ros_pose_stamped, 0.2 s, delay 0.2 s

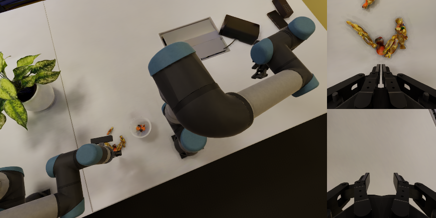R 177 -843 221, 0 -1 -100, 83 -56 0, 46. L 90 -27 61, -1 0 -100, -21 -98 0, 5. Camera -19 -266 941, 26 -11 -96, -39 -92 0
right_pose: {position: {x: 0.1766, y: -0.8432, z: 0.2206}, orientation: {x: 0.883, y: 0.469, z: -0.002, w: 0.003}}
right_gripper: {position: 0.0456}
left_pose: {position: {x: 0.0904, y: -0.0266, z: 0.0607}, orientation: {x: 0.994, y: -0.108, z: -0.003, w: 0.001}}
left_gripper: {position: 0.0049}

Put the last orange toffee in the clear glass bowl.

right_pose: {position: {x: 0.1765, y: -0.8435, z: 0.2209}, orientation: {x: 0.883, y: 0.469, z: -0.002, w: 0.003}}
right_gripper: {position: 0.0458}
left_pose: {position: {x: 0.0881, y: -0.0308, z: 0.0237}, orientation: {x: 1.000, y: -0.027, z: -0.001, w: 0.003}}
left_gripper: {position: 0.0053}
